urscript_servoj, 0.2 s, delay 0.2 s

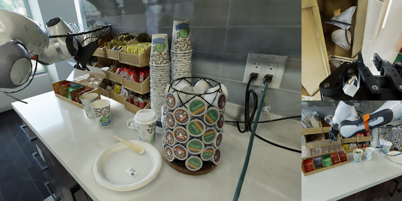R joints 2 60 22 -49 -34 147 -49, 923 205 200, 65 10 -75, -74 27 -61, 31. Camera 38 -473 453, 86 29 -42, 30 -95 -4
servoj([0.0311, 1.0474, 0.3881, -0.8542, -0.5939, 2.5656, -0.8572])
rq_move(167)

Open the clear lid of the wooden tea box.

servoj([0.0332, 1.0468, 0.3792, -0.8540, -0.5963, 2.5679, -0.8533])
rq_move(168)
